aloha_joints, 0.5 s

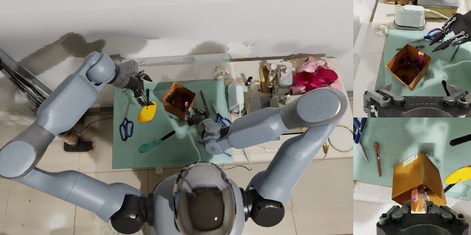R joints -109 -66 74 139 -33 -22 -48, 407 -15 180, 66 26 -70, -34 94 2, 24. L joints 102 37 -77 -99 -65 30 62, 450 138 284, 4 -50 -87, -100 -7 0, 103. Camera 37 49 1267, 29 0 -96, -5 -100 -1
[1.780, 0.647, -1.345, -1.732, -1.136, 0.517, 1.086, 1.00, -1.905, -1.149, 1.299, 2.424, -0.581, -0.379, -0.837, 0.23]

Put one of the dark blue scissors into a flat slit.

[1.780, 0.647, -1.345, -1.732, -1.136, 0.517, 1.086, 1.00, -1.874, -1.068, 1.247, 2.364, -0.565, -0.141, -0.775, 0.23]
